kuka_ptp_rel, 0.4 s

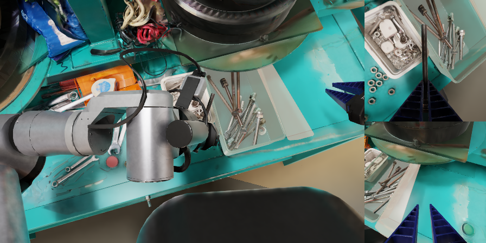R joints 4 -52 -36 -122 -86 80 -115, 371 -340 163, 63 44 -64, 57 -82 0, 21. L joints -71 39 -53 -127 62 90 15, 306 -37 114, 27 -34 -90, -39 -89 22, 9. Camera 143 15 752, 28 -2 -96, -8 -100 0

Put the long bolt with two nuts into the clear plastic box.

R: GRIP(21.4)
L: PTP_REL {A1 -7.50, A2 -20.71, A3 -4.23, A4 19.67, A5 -8.73, A6 1.58, A7 -15.70}
L: GRIP(0.0)
